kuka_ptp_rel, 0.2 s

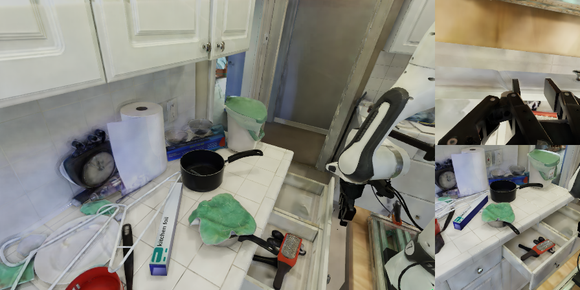R joints -38 6 -3 -172 10 168 -57, 170 -163 -5, -15 15 -98, -13 98 17, 35. Camera 347 535 598, 39 -76 -52, -87 -49 6

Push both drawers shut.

PTP_REL {A1 -5.73, A2 7.96, A3 5.40, A4 1.68, A5 3.87, A6 7.40, A7 -2.26}
GRIP(33.6)
